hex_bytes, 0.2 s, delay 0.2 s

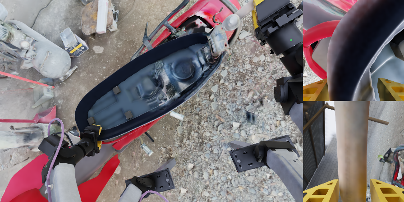R 144 393 303, -42 -12 90, 18 96 21, 31. L -431 617 -8, -3 90 42, 20 -41 89, 50. Camera 1317, -29 94 19, 95 30 0

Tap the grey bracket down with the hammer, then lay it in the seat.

800800800800800800FFF800800800800800800E45
